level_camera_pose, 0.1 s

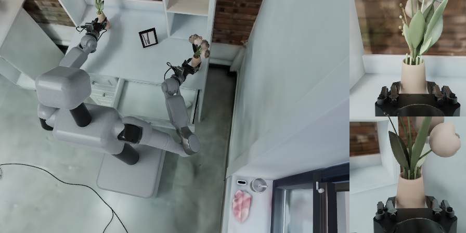R 47 1318 846, 54 34 77, 82 1 -57, 60. L -600 1307 1215, 8 31 95, 100 0 -9, 53. Camera 1764, -7 94 34, 100 7 0
R512830461554534577582501443060 L350827554508531595600500491053

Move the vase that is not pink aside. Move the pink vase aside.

R513832461554533577582500442019 L349830554508531595600500491012
